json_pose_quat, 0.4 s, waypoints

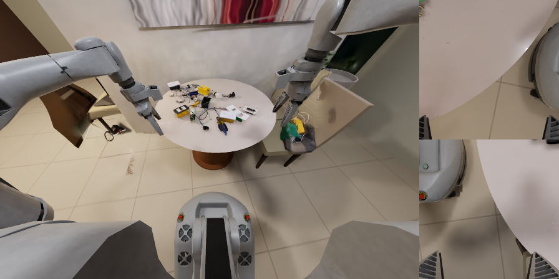R 485 -304 257, 1 0 -100, 100 0 1, 93. L 518 302 173, 6 -16 -98, -94 -35 0, 119. Base. Head 0 51. Camera 47 25 625, 63 0 -77, 0 -100 -1
{"right": {"position": [0.485, -0.304, 0.257], "rotation": [0.003, 0.707, 0.707, 0.001], "gripper": 0.093}, "left": {"position": [0.518, 0.302, 0.173], "rotation": [0.048, 0.817, -0.570, 0.072], "gripper": 0.119}, "base": [0.000, 0.000, 0.000], "head": [0.000, 0.888]}

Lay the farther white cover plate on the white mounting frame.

{"right": {"rotation": [0.003, 0.706, 0.708, 0.002], "gripper": 0.094}, "left": {"rotation": [0.049, 0.817, -0.570, 0.072]}, "base": [0.019, 0.000, 0.000]}
